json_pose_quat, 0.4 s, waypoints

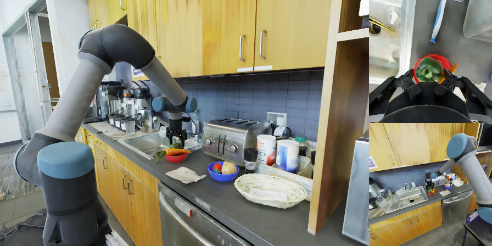R 576 332 79, 0 0 -100, 17 -99 0, 85. Camera -55 -538 416, 61 77 -19, 78 -63 -2
{"arm": {"position": [0.576, 0.332, 0.079], "rotation": [0.002, 0.996, 0.086, 0.001], "gripper": 0.085}}

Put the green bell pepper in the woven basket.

{"arm": {"position": [0.576, 0.331, 0.058], "rotation": [0.002, 0.996, 0.086, 0.000], "gripper": 0.081}}
